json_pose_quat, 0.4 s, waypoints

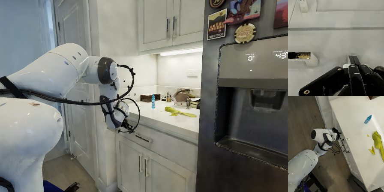R 777 173 -151, 61 -20 -77, 32 95 1, 1. Camera -112 -374 293, 89 43 -16, 44 -90 0
{"arm": {"position": [0.777, 0.173, -0.151], "rotation": [0.337, 0.154, 0.927, -0.053], "gripper": 0.001}}

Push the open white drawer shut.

{"arm": {"position": [0.778, 0.173, -0.153], "rotation": [0.337, 0.155, 0.927, -0.054], "gripper": 0.016}}
